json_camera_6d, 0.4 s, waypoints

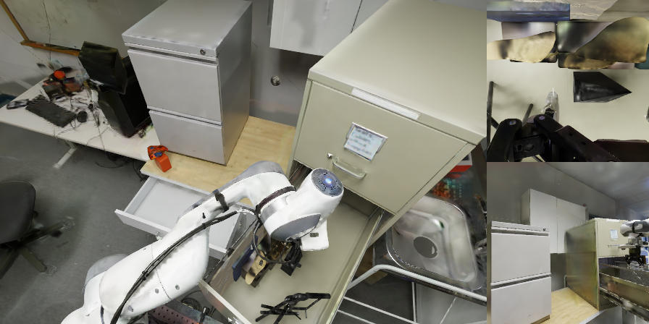R 144 240 778, -7 59 80, 62 -61 50, 82. Camera 1110, 0 -63 -77
{"arm": {"position": [0.144, 0.240, 0.778], "rotation": [-0.783, -0.530, 0.327, 0.619, -0.606, 0.499], "gripper": 0.082}}

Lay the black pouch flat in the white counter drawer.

{"arm": {"position": [0.184, 0.276, 0.792], "rotation": [-0.787, -0.507, 0.351, 0.615, -0.606, 0.504], "gripper": 0.082}}
